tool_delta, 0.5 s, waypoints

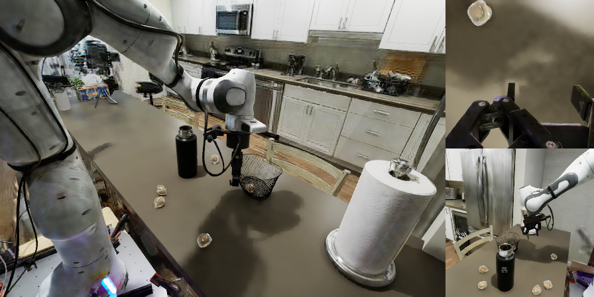R 59 442 582, -1 96 -27, 8 27 96, 67. Camera 594, 2 48 87, 100 -4 0

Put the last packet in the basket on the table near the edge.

R440607478494526417499
